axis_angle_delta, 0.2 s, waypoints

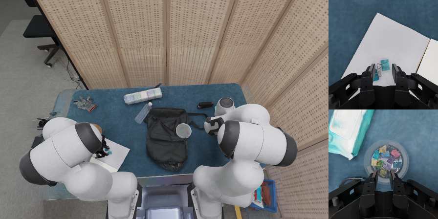R 416 -374 96, 10 -17 -98, -97 -22 -6, 25. L 248 382 45, 2 -34 -94, -100 -5 0, 34. Camera -96 2 1160, 51 0 -86, 0 -100 0

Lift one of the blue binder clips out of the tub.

right position: 0.5 -2.4 -0.3; rotation: -0.64 -0.34 0.69 7.2; gripper: 2.5
left position: 0.0 0.0 1.0; rotation: -0.88 -0.46 0.12 0.9
